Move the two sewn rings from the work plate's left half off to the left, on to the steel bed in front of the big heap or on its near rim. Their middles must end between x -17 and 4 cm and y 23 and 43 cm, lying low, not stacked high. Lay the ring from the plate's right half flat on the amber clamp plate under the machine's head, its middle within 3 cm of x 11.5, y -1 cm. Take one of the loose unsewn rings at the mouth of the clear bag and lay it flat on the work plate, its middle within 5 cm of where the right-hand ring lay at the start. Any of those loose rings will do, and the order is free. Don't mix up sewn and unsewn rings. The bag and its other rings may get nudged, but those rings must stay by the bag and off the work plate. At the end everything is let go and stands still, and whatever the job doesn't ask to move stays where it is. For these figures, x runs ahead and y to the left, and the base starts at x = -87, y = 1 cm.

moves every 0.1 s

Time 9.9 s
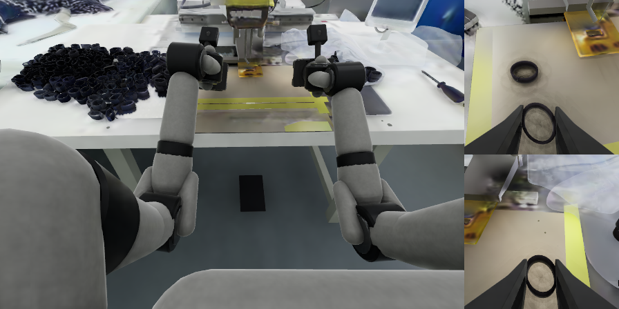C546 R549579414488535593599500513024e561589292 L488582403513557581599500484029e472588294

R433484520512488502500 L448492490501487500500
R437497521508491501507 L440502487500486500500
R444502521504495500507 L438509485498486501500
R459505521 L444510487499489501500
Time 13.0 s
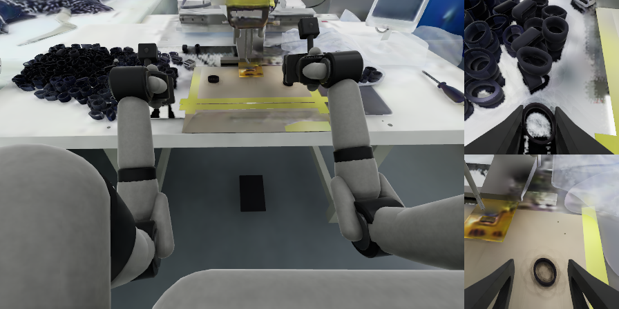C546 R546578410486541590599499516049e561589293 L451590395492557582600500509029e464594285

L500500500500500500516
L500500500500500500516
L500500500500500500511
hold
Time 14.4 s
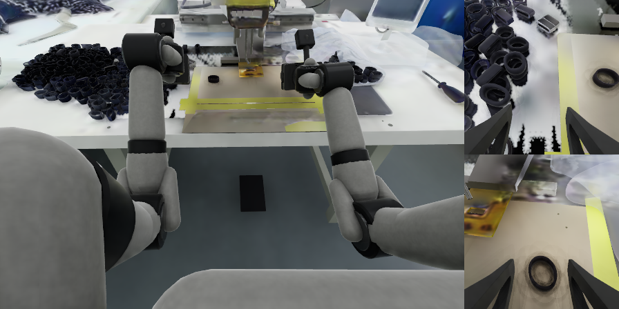C546 R546586414487542590599499515049e561589292 L465580403500558582600501500052e467586294

R497512504 L555497530500514500506
R497506504 L548495526501512500500
R496505503 L539494522502509500500
R496503502 L527498515501504500500
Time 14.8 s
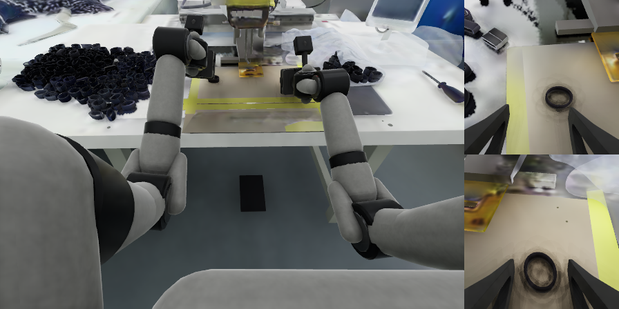C546 R546590415487542590599499514049e561589292 L481581412511558581599500486055e469580299

R496502502 L520499509
R496502502 L514496505
R496501502 L511496504
R497500501501499501495 L507496502
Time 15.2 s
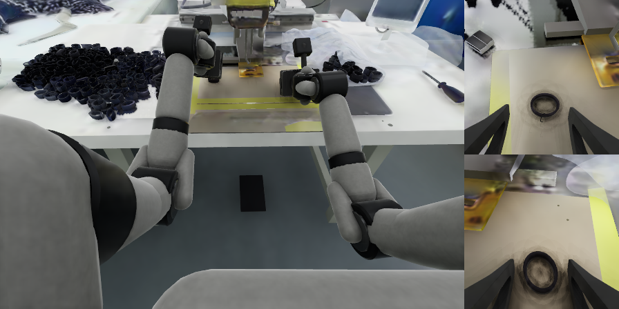C546 R546591415487542590599499514048e561589292 L485581414513558581599500485055e472578301

R497499501501499501495 L505496501
R497498501501499501493 L504496500
R496498500501499500493 L504496500
R496498500501499500493 L504496500
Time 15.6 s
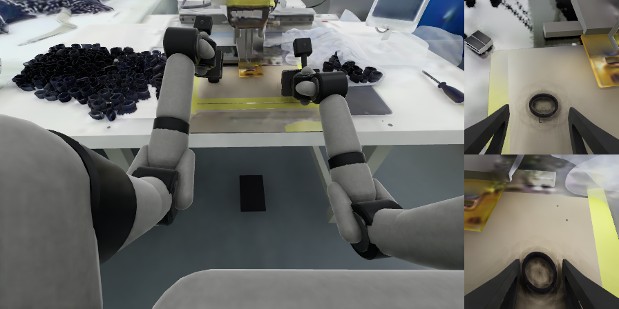C546 R546591415488542590599499514037e561589292 L486581414513558581599500485055e472578301

R496499500501499501493 L504496500
R497499500500499501493 L503497500
R498499500500500500493 L502498500
R499499500500500500493
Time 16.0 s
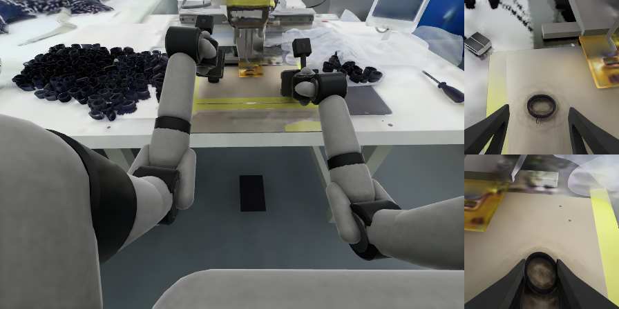C546 R546591416487542590599500515027e561589292 L487581415512557581599500485055e472578301

R499499500500500500493
R500499500500500500493
R500499500500500500495
R500499500500500500495
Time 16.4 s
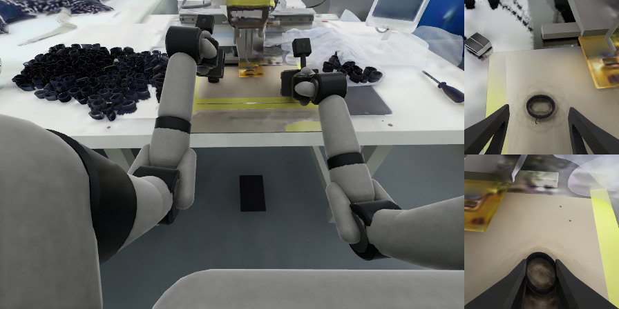C546 R546591416487542590599500515026e561589292 L487581415512557581599500485055e472578301

R500499500500500500507
hold
hold
hold
R499490500
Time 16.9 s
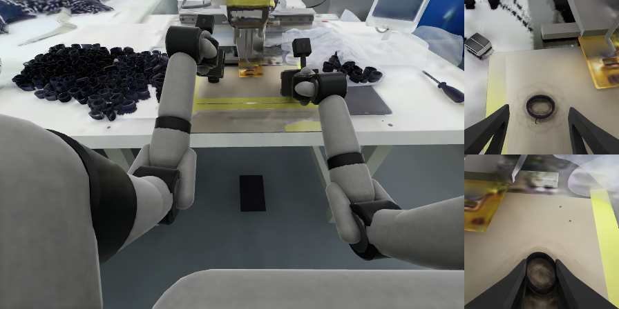C546 R545591415487542590599500515026e560589292 L487581415512557581599500485055e472578301

R499480501
R481469506507497501500
R464458512513495502500
R448472516513494503500
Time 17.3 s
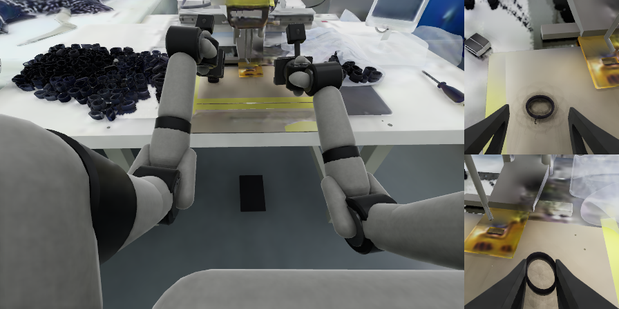C546 R536579418481532593598500520026e558587294 L487581415512557581599500485055e472578301

R443487520511495502500
R458507521505497501500
R474515521
R489513518
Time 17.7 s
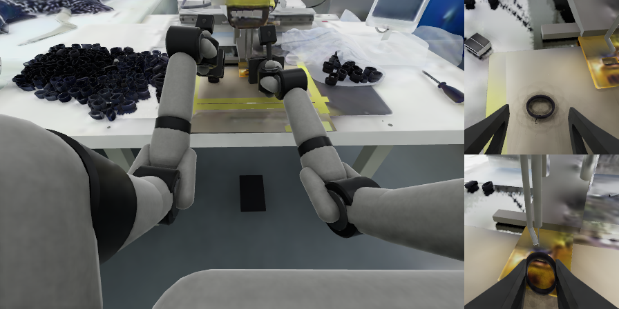C546 R520583426476526594597501525026e550581298 L487581415512557581599500485055e472578301

R495510514
R498507510
R499507508
R500504506
